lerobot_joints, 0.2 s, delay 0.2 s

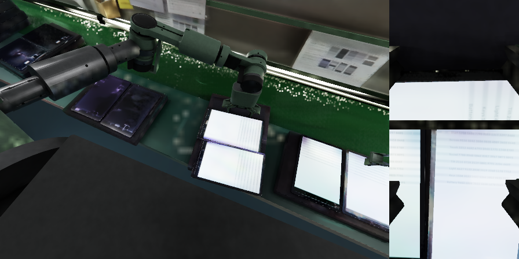R joints 117 -72 -65 -119 27 135 6, 503 -444 140, 28 2 -96, 2 -100 -1, 75. L joints 10 92 2 -63 -74 71 -89, 611 29 37, 16 -1 -99, 11 -99 3, 75. Torso joints 597. Base. Head 23 60. Camera 100 25 710, 46 20 -86, 38 -92 -1
{"right_j1.pos": 117.3, "right_j2.pos": -72.1, "right_j3.pos": -65.2, "right_j4.pos": -118.9, "right_j5.pos": 26.7, "right_j6.pos": 134.5, "right_j7.pos": 6.4, "right_grip.pos": 100, "left_j1.pos": 9.9, "left_j2.pos": 92.3, "left_j3.pos": 2.4, "left_j4.pos": -63.3, "left_j5.pos": -74.5, "left_j6.pos": 71.1, "left_j7.pos": -89.1, "left_grip.pos": 100, "t1.pos": 597.0, "forward.pos": 0.0, "left.pos": 0.0, "turn_left.pos": 0.0, "pan.pos": 23.0, "tilt.pos": 59.9}

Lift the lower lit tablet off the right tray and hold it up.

{"right_j1.pos": 117.3, "right_j2.pos": -72.1, "right_j3.pos": -65.2, "right_j4.pos": -118.9, "right_j5.pos": 26.7, "right_j6.pos": 134.5, "right_j7.pos": 6.4, "right_grip.pos": 100, "left_j1.pos": 9.9, "left_j2.pos": 92.4, "left_j3.pos": 2.3, "left_j4.pos": -64.4, "left_j5.pos": -74.7, "left_j6.pos": 71.7, "left_j7.pos": -89.5, "left_grip.pos": 100, "t1.pos": 597.0, "forward.pos": 0.0, "left.pos": -0.1, "turn_left.pos": 0.0, "pan.pos": 22.9, "tilt.pos": 59.9}
